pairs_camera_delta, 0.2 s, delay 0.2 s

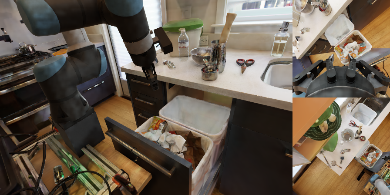R 24 -60 555, 26 54 80, 25 76 -60, 50. Camera 369, -13 -85 -51

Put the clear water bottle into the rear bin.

position x=+11 y=-108 z=+39 rotation rx=-4.3 ry=-5.4 rz=-15.3 grip=+1
